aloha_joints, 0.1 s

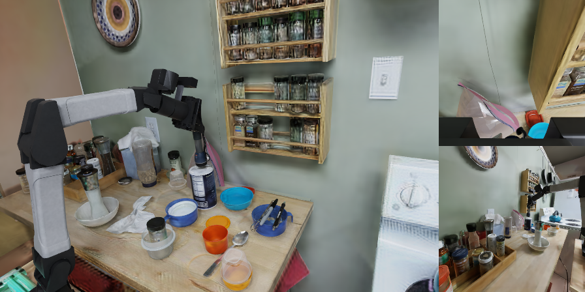R joints -7 102 99 -25 -1 0, 513 -58 280, 88 -9 -46, -11 -99 -1, 24. Camera -158 -602 548, 77 53 -36, 54 -84 -9
[-0.119, 1.772, 1.723, -0.430, -0.015, 0.000, 0.33]

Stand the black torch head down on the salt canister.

[-0.116, 1.782, 1.696, -0.430, -0.013, -0.001, 0.18]
